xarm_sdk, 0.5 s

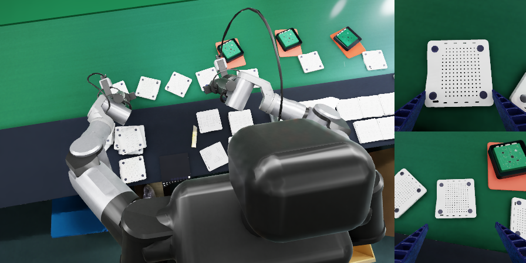R 515 -71 90, 60 11 -79, 17 -98 -1, 103. L 543 395 4, 56 14 -82, 25 -97 0, 101. Camera 74 106 1022, 24 -5 -97, -17 -99 1
right.set_servo_cartesian([515.2, -71.1, 89.5, -179.5, -37.7, 9.8])
right.set_gripper_position(848)
left.set_servo_cartesian([543.3, 395.3, 3.7, 179.7, -35.0, 14.8])
left.set_gripper_position(829)

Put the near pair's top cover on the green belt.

right.set_servo_cartesian([515.2, -70.8, 89.6, -179.5, -37.7, 9.8])
right.set_gripper_position(850)
left.set_servo_cartesian([537.2, 393.5, 35.7, 179.6, -35.0, 14.9])
left.set_gripper_position(850)
